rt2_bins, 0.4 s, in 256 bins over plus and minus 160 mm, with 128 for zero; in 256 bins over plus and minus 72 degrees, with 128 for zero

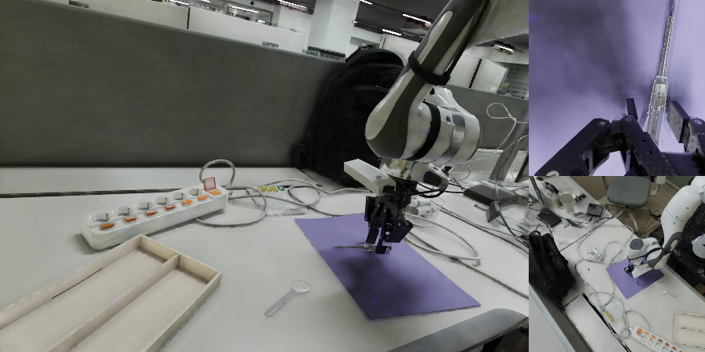R 455 -227 23, -3 2 -100, 97 -26 -3, 36. Camera 75 327 366, 80 -49 -36, -45 -87 18

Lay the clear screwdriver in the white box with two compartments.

0 128 128 125 128 128 128 151
